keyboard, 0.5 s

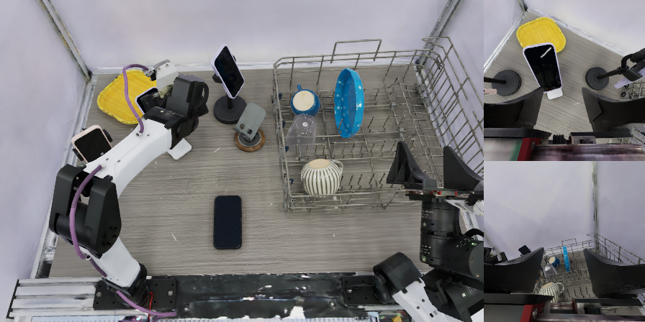R 320 572 342, 8 -44 89, 98 21 2, 87. L -199 767 598, -35 52 78, 89 -6 44, 86. Camera 945, -3 87 50, 100 3 0

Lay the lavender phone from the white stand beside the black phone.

L> a13 f10 w5 q3
